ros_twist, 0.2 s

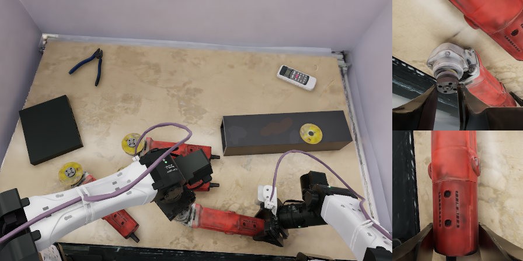R 117 -203 32, -6 82 -57, 94 -14 -30, 51. L 147 5 95, 0 1 -100, 67 -74 -1, 27. Camera 42 -24 822, 41 -1 -91, 3 -100 2

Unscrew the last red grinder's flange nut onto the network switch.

right_twist: {linear: {x: 0.000, y: 0.000, z: 0.000}, angular: {x: 0.00, y: 0.00, z: 0.00}}
right_gripper: {position: 0.010}
left_twist: {linear: {x: -0.012, y: 0.019, z: 0.036}, angular: {x: 0.09, y: 0.05, z: -0.02}}
left_gripper: {position: 0.000}
